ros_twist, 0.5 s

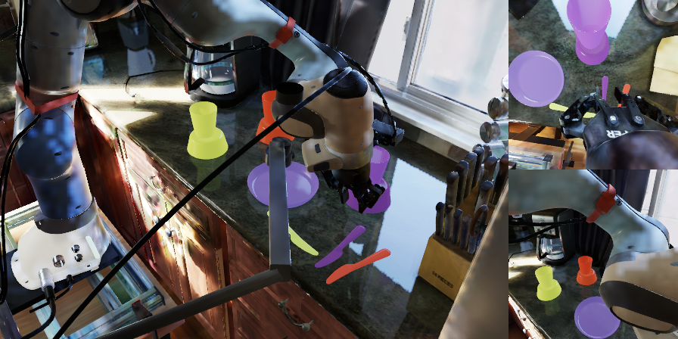R 481 -421 100, 31 5 -95, 17 -99 0, 41. Camera -147 -859 746, 50 62 -60, 78 -62 0

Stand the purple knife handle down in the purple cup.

twist: {linear: {x: -0.025, y: -0.010, z: -0.069}, angular: {x: 0.00, y: -0.03, z: -0.03}}
gripper: {position: 0.040}
